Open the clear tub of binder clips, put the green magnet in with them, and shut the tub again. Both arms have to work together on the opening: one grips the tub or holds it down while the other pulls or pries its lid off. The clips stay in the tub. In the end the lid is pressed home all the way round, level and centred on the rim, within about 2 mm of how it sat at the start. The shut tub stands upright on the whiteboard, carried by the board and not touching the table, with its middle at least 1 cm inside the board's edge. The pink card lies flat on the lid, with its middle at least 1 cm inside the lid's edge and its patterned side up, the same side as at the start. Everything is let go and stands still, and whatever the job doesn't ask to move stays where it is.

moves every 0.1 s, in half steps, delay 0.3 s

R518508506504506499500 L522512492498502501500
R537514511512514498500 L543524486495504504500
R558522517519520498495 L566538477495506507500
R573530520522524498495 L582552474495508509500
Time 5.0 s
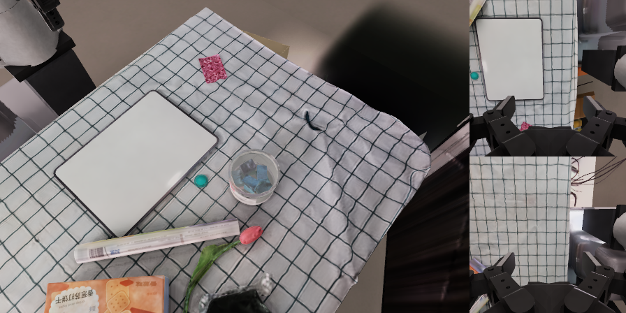C564 R343581263497600499422498563085e256495339 L426582353498600502426497567085e342493431

R583534520523526499500 L591558469494508512500
R565530514518520500500 L572548475496506511500
R567528515518522500500 L573546472496506511500
R569528516520524499500 L574546468495506509500
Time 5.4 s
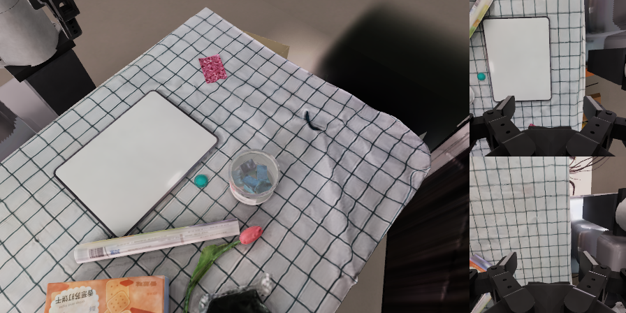C564 R350583266500600508428495570080e260492335 L434586351496600499427498569085e348491426

R578530519522528498500 L582548464493508511500
R564524515516520500500 L564540471495506509500
R564526515517520502494 L570544472495506509500
R571528517518522500494 L574548468494508508500
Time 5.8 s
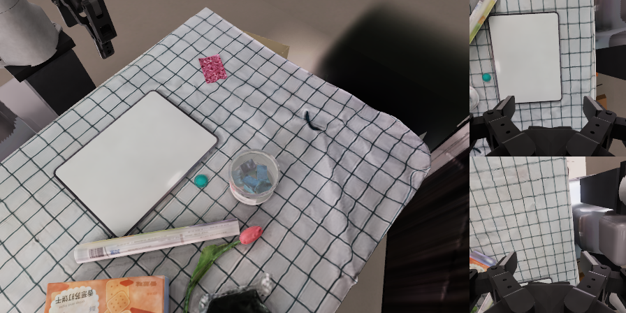C564 R359586269503598517436489576080e267489329 L444592347492600496429497571085e359488418

R579530521523526499495 L585552465492508509500
R563526513516520500500 L567544471494506508500
R564528515518522500500 L571548470495506509500
R569530516518524500500 L576550466494508508500
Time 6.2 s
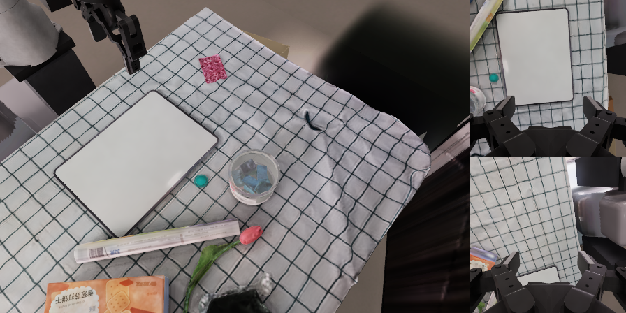C564 R367589271506596526443482581073e273488323 L453597344489599494431497573085e369487410

R579530521522526498500 L586552463492508509500
R561526515516520500500 L570544472495506507500
R564528515517520502494 L574548471495506507500
R568530517518524500494 L577552471494508508500
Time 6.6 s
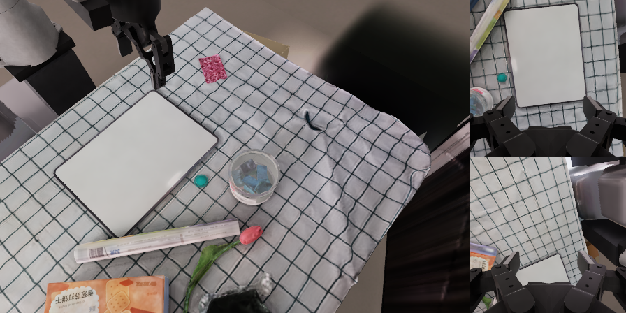C564 R376592274511594533452475584073e280487318 L462602341485598491434497575085e379488402

R579532521522528498500 L587554468492508509500
R564526515516520500500 L571546476494506508500
R564530515517520502500 L573548476495506509500
R569530516518522500500 L574550473493508511500
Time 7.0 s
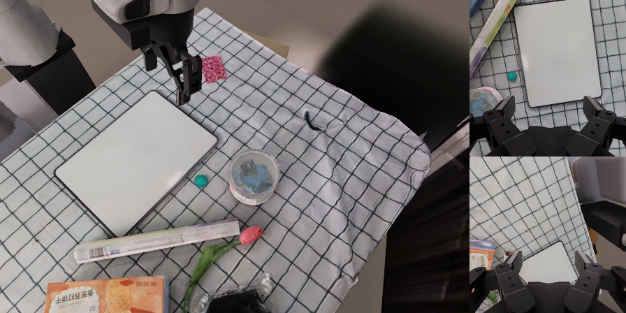C564 R384595276516590540460468586067e286487314 L472608337482598488436498577085e389491394

R579532518523526499500 L581552470492510512500
R563528513516520500500 L563542477495508509500
R565530514517522502493 L568546476496508511500
R571530517518524500493 L571550470494508512500
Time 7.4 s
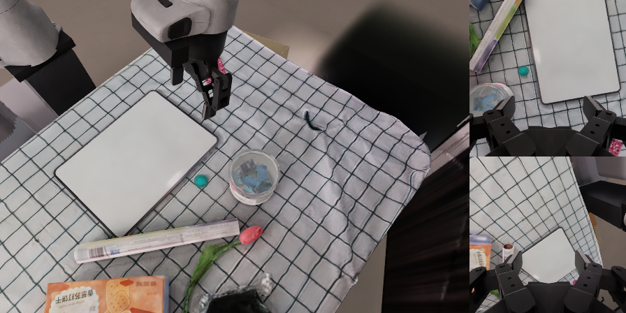C564 R392598279521586546468461586067e292487310 L482613334480597486438499578085e398496388

R579532521522526498495 L580552465492508512500
R561528515516520500500 L564544471493508511500
R564532515517520502500 L567548471492508512500
R569532516518524500500 L570550466492508512500
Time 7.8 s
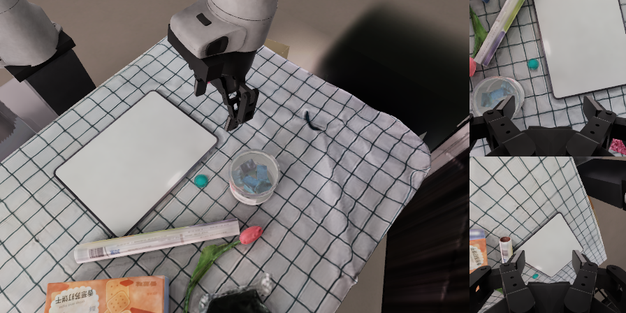C564 R401601281527581552476454585060e299489306 L491619332477596484440498580085e407503382

R579532518521528501500 L581552463490508513500
R563528513516520500500 L566544470492508512500
R565532514517520502494 L568548470490508510500
R571532514518524500494 L573552466490508510500
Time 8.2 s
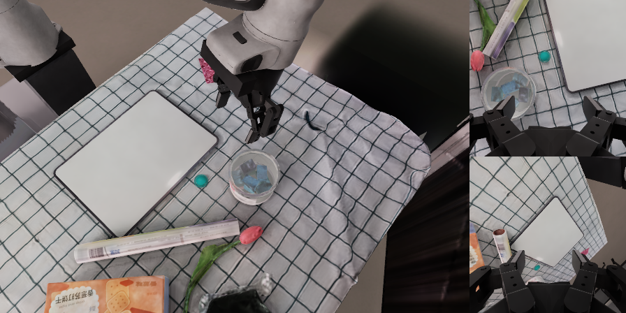C564 R409604284534576556484446583060e304491303 L501624329473595483442498582085e417512379

R581534517521528501500 L581554463489508512500
R590540522524530498500 L579552464489508512500
R597544524527532498500 L574550468490508510500
R586542520523528499500 L560544472492506509500
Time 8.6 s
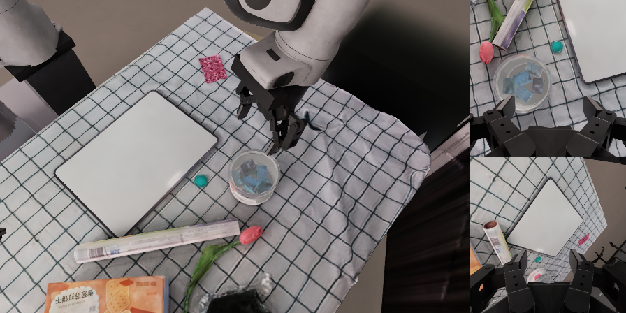C564 R417607286540571558492439579054e311493300 L510630326469593481445499583085e426523377

R588544519524528501493 L541530477492506506500
R593544519526530500493 L525520483494504505500
R584538517523526499500 L513510487494502505500
R588542519523528499500 L507504489495502504500
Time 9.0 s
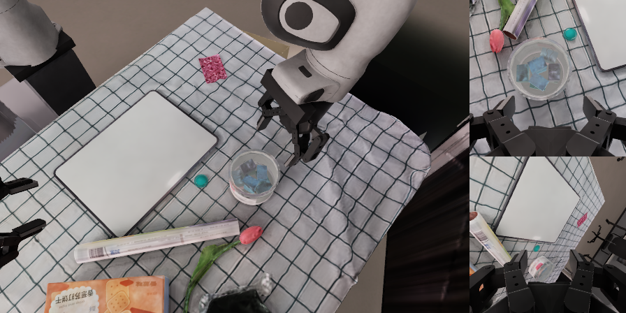C564 R429612290550562560501430571052e318497297 L518635323466592480447499585085e433536376

R593544519526530500500 L502502490495502504500
R585538516523528499500 L499504493495502504500
R589542518523528499494 L501506494
R592544518524530498494 L500508497
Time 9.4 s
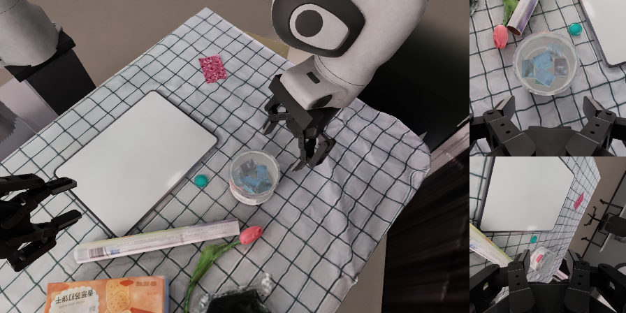C564 R440616293559554560509422561047e325502294 L520636322465591479448499585085e435540376

R584540517522526498500 L502506499
R588544519522526498500
R592546518522528498500
R584542514519526498500 L499496498
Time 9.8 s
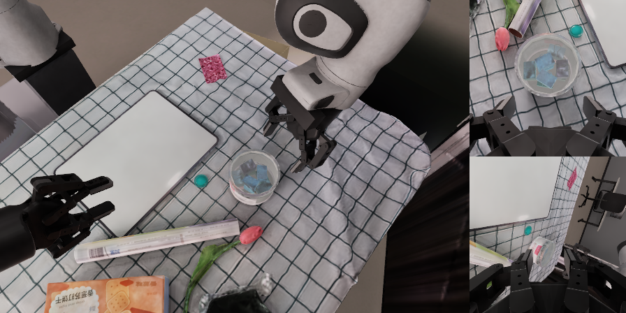C564 R451619296568546557516414549041e332508291 L520637321464591478448500585085e436542376

R588546516520528496494 L497496500
R594548517522530495494
R584544514519526498495 L497498503
R581544514519524498500 L497498503
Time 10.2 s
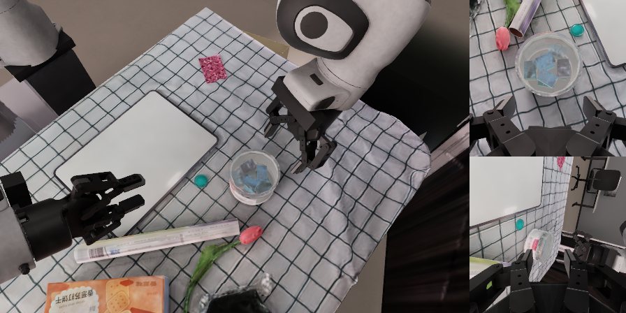C564 R462623299576539553521409536039e339515290 L520637321464590478448500586085e436543376

R574540512516522497500 L497498503
R568536507513520497500 L497498503
R559532506510518497500 L497498503
R551530505509516498500 L497498503
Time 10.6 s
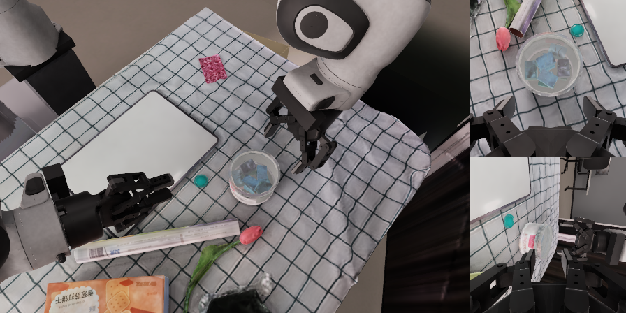C564 R472627302582532547524406523034e345522289 L520637321464590478448500586085e436543376

R542526504507514499500 L497498503
R537524504504512499500 L497498503
R532522505503510500500 L497498503
R531520503503510500500 L497498503
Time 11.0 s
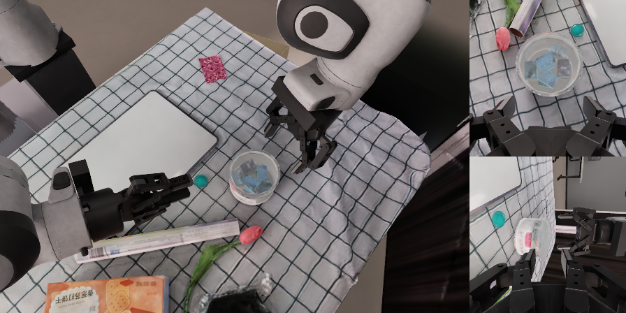C564 R479630303586528542524404515034e348528289 L520637321464590478448500586085e436543376

R529520504503508500500
R527520504503508500500
R521520504500506500500
R517518502
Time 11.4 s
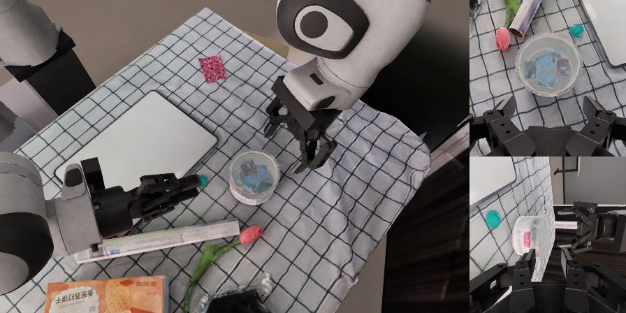C564 R482631304588527540524404511034e350530289 L520637321464590478448500586085e436542376

R513516500
R510514500
R508512501
R508512501
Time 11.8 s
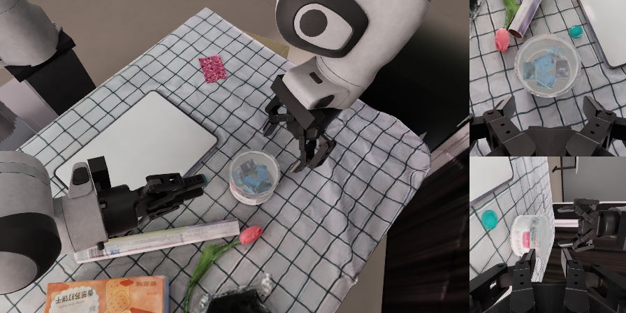C564 R483632304588526539524403510034e351532290 L520636321463590478448500586085e436542376

R507512502
R506510501
R503506500
hold
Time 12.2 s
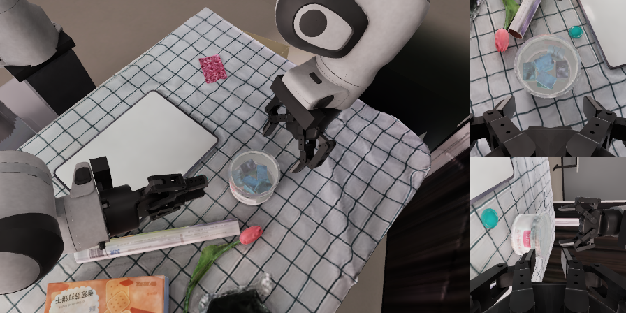C564 R484633304589526538524404511034e351533290 L519636321463590478448500586085e436542376

hold
hold
hold
hold
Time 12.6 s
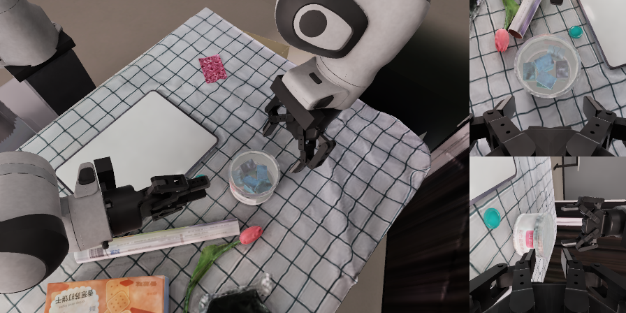C564 R484634304589527537524404511034e352534290 L519636321463590478448500586085e436542376

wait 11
R511516507 L497520497
R523532512503498500500 L498538494500502500500
R534540516 L495556491500506500500
R545546517 L493570488500506500500
R548540515 L494574487500506500500
R549530512 L497570487500506500500
R547522510 L501546489
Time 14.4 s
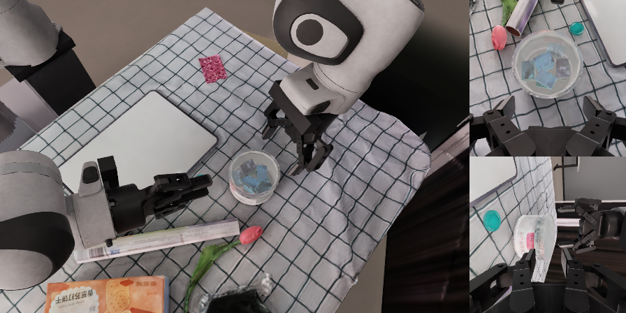C564 R486636306589526538524404510034e353537290 L519642321463591479450500586085e436544375

R546514509 L505524491
R544512510 L511508491
R543514509 L511500491
R533514506 L509498492
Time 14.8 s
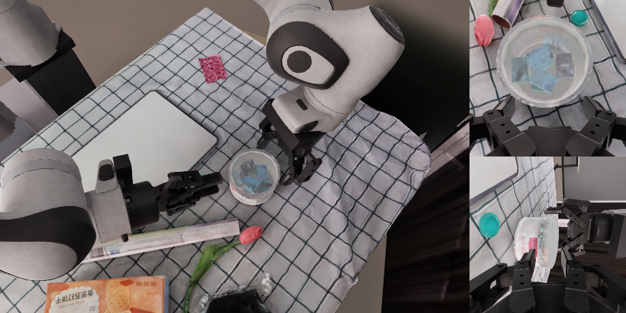C564 R491638308589526538524403511034e356542292 L517650320462591480452499588085e437547374

R525516503 L508500494
R517518499 L506504495
R514516499 L505504496
R512516498501498502486 L503504500
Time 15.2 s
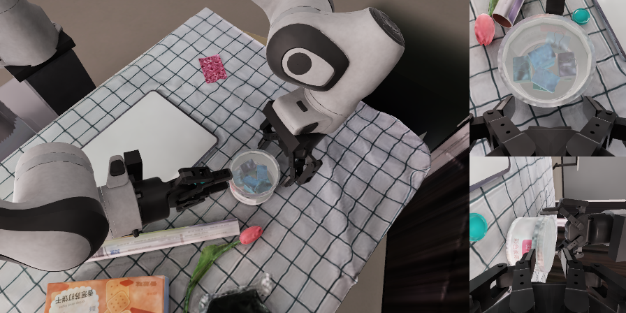C564 R495638310589526537524403510034e357544293 L518650320463591480452500588085e437548374

R510514500501498502486
R510512500501498502489
R508510501 L497496503
R506504501 L496494501
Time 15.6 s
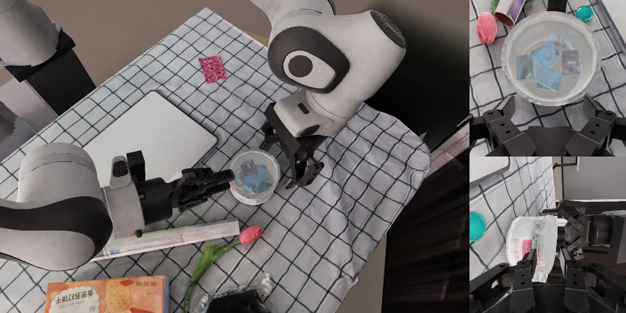C564 R496639309589526538524403510022e358546294 L518651319464591480452501588085e438550374

L494496499
L494496499
L497498500
hold
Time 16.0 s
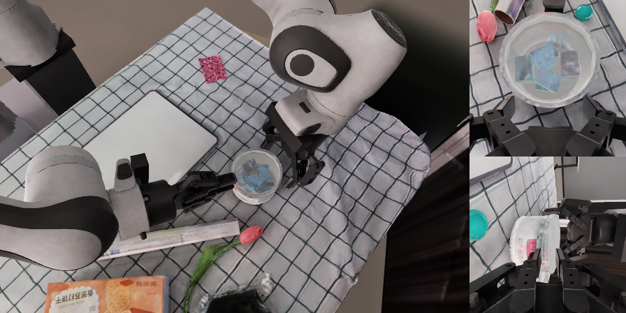C564 R497640310589526538524403510020e359547294 L519651319463591479452501588085e438550375

hold
hold
R497498500500500500480
R497498500500500500480
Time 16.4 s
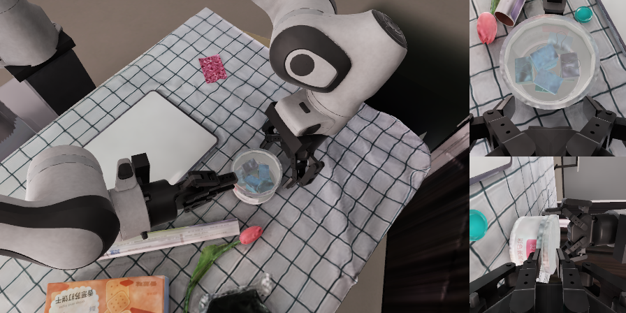C564 R497640309589526538524403510020e359548294 L518650319463591480452500588085e438550374

R497498500500500500483
R497498500500500500491
R498498501500500500491
R498498501500500500491
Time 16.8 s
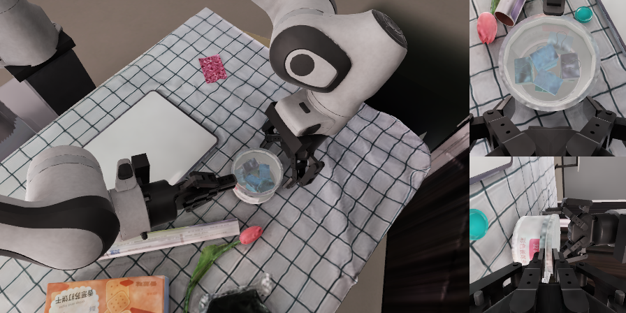C564 R497640309589526538524404510009e359548294 L518650319463591480452500588085e438550374

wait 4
R498502501 L491498495
R498508501 L481498490
R498508501 L473498486
R498508501 L467500485
R498508501 L474500490
R498508501 L483500495
R497506503 L487500497
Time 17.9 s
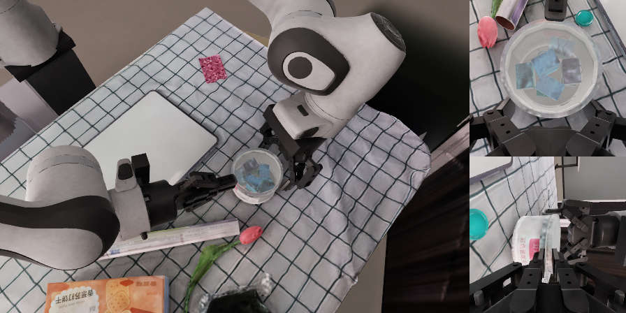C564 R497640309589526538524404510009e359548294 L516650317462590480453499588085e437549374

R497506503 L490500498
R497506503 L490500498
R497506503 L490500498
R497506503 L492500496
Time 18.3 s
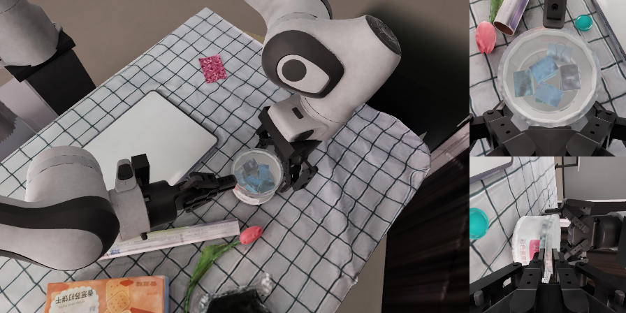C564 R497640309589526538524404510009e359548294 L515650317463591481452499588085e436547373

R497506503 L492500496
R498506501 L492500496498500504491
R498506501 L492502496498502504491
R500504503 L492504496498502504490
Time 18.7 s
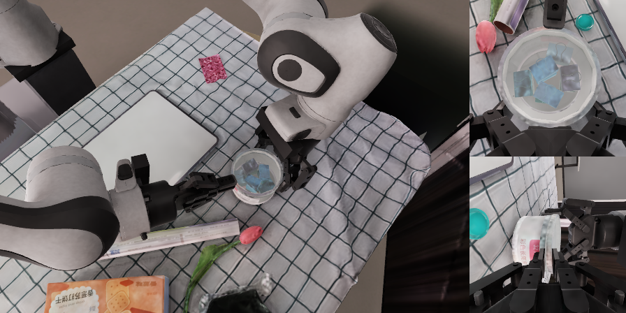C564 R497641309589526538524404510009e359548294 L515650317464591480452500588085e436545373

R500504503 L492506496498502504490
R500504503 L492512496498502504489
R500504503 L492516496
R500504503 L492520496
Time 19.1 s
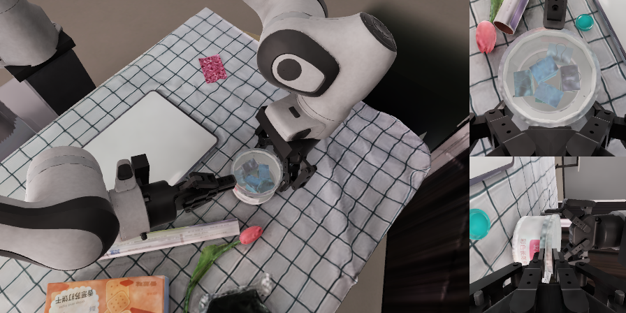C564 R497641309589526538524404510009e359548294 L515650317464591480452500588083e436545373

R500504503 L493526495
R500494503 L493526495
R500484503 L493526495
R500476503 L493526495
R500466503 L493526495
R500456503 L493526495
R501450502 L493526495
R501448502 L493526495
R501446502 L495526497
R501446502 L495526497
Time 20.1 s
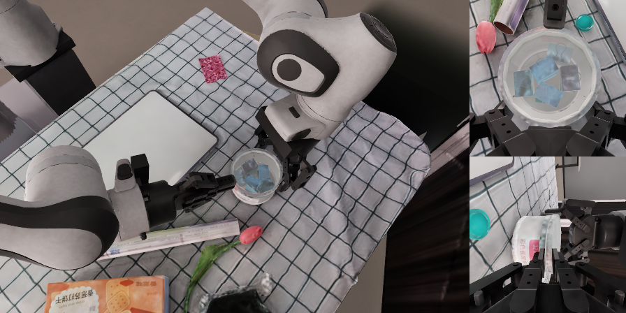C564 R496640309588527538525404510009e358547294 L515650317464591480452500588083e436545373

R500448503 L495524497
R497454500 L497524500
R497458500 L497524500
R497462500 L497524500
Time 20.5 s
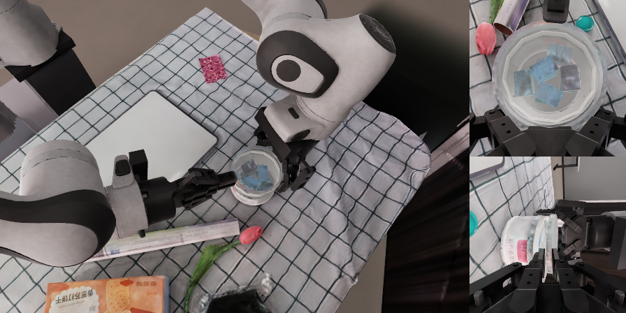C564 R497636309589526538524404511009e358545294 L514650317464591480452500588083e436545373

R497466500 L497524500
R498468501 L497524500
R498470501 L497524500
R498470501 L497524500
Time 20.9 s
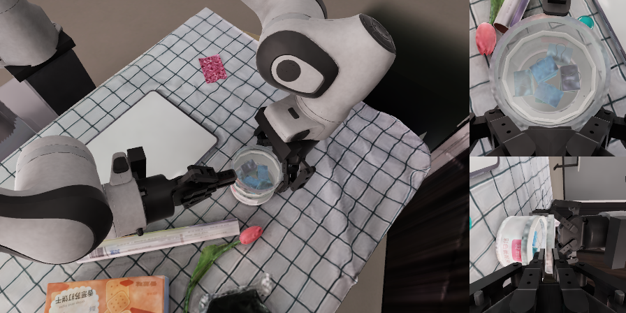C564 R497634309589527538524404511009e357543295 L514650317464591480452500588083e436545373

R498472501 L497524500
R498478501 L497524500
R498488501 L497524500
L497524500
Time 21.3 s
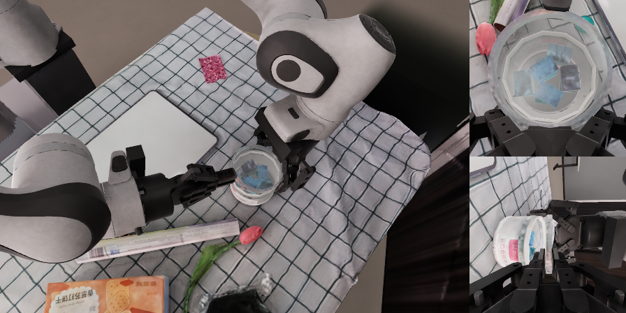C564 R497632309589527538524404510009e357542295 L514650317464591480452500588083e436545373

L497524500
R501506502 L497524500
R501506502 L497524500
R501506502 L497524500
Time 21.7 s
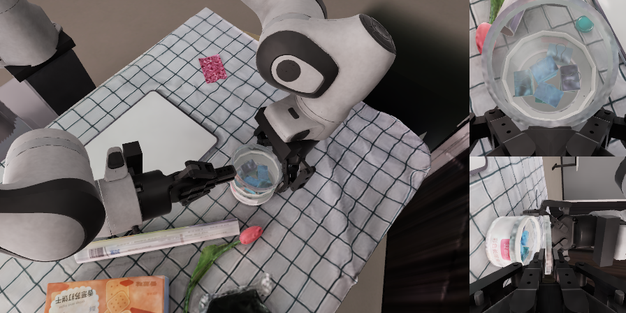C564 R496630309589526538524404510008e356540294 L514650317464591480452500588083e436545373

R501506502 L497524500
R501506502 L497524500
R501506502 L497524500
R501506502 L497524500
R501506502 L497524500
R501506502 L497524500
R503504500 L497524500
R503504500 L497524500
L497524500
R503500497 L497524500
R503498497 L497524500
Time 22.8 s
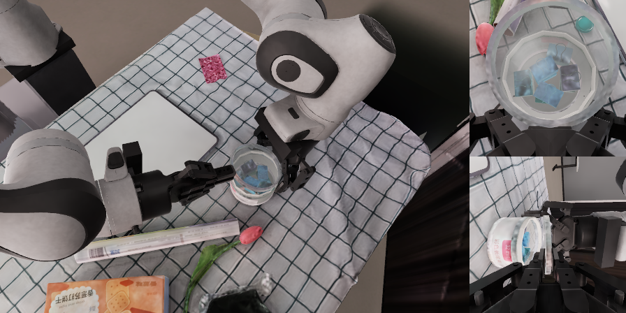C564 R496631310588527538525404510008e356540294 L514650317464591480452500588083e436545373

R505498496 L497524500
R505498496 L497524500
R505498496 L498516501498500504514
R505498496 L500508500
R505498496 L501504502
R503498497 L505500503
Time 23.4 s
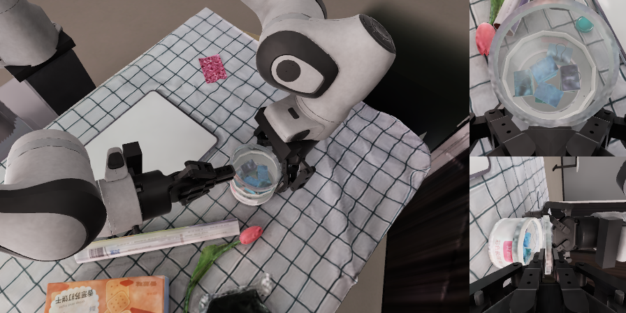C564 R496631310588527538525404510008e356540294 L514650317464591480452500588083e436545373

R503498497 L524484514
L545468523
L556442527
L564426531
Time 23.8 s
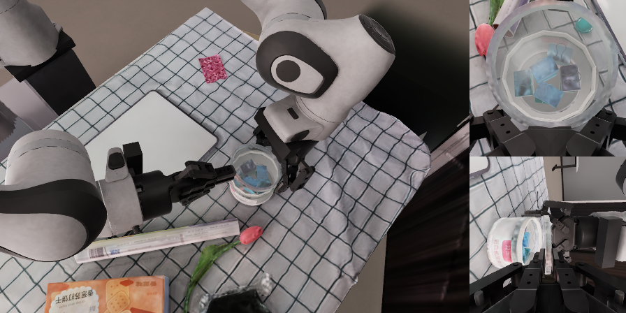C564 R496631310589526539524403510008e356541294 L514650317463591480452499588085e436545374

R497504500 L562422529
R492486496 L542428523502510493500
R488466494 L521436516502522490500
R462454485 L495460509503534485495
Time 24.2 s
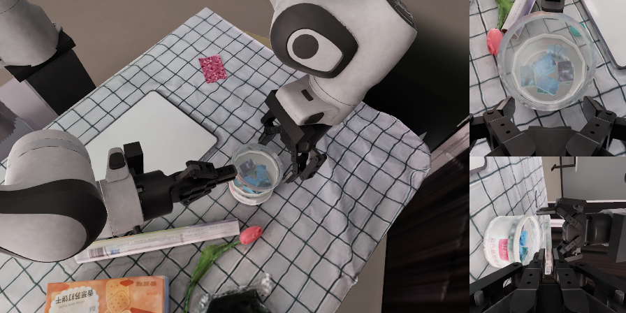C564 R497630310589526538524403510008e356540294 L519639320462590478452501588085e437544376

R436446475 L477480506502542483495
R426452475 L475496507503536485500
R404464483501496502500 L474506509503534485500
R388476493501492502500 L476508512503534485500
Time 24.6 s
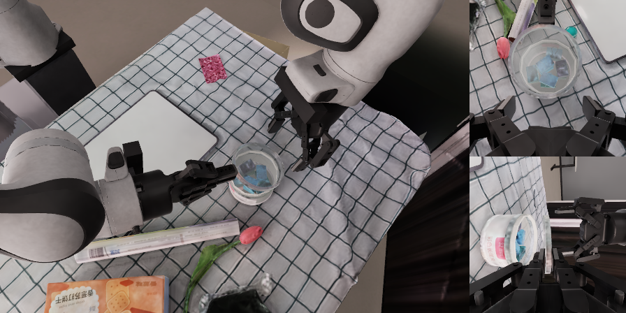C564 R496627308589525538523403510001e355538293 L519631320464591481462504593080e435540376

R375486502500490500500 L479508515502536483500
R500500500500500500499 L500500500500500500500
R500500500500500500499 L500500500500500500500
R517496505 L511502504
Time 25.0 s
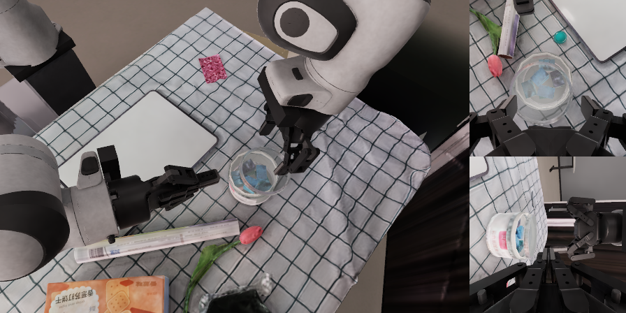C564 R486624305588525540523403509001e351531291 L513631319466593487478505597080e432534374

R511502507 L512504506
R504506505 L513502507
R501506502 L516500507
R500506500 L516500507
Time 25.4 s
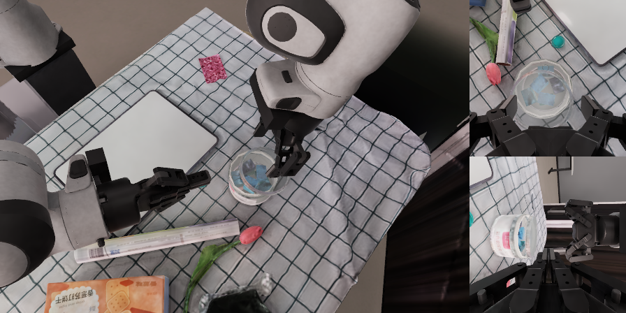C564 R486623305588523540522403508001e350529290 L511631318466593488478505597080e430532374

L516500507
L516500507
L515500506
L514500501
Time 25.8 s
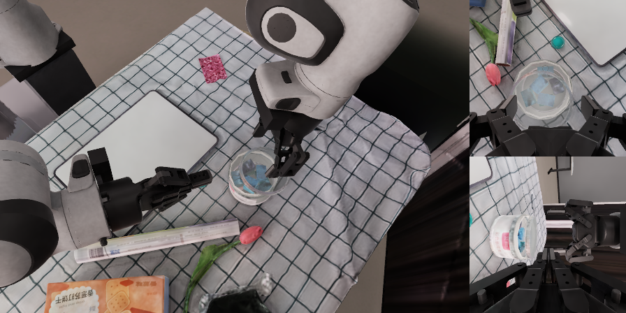C564 R487624305588524540522403508001e350530290 L511631318465593487478505597080e431532374

L509502498
L506504495
L502506496
L503508497
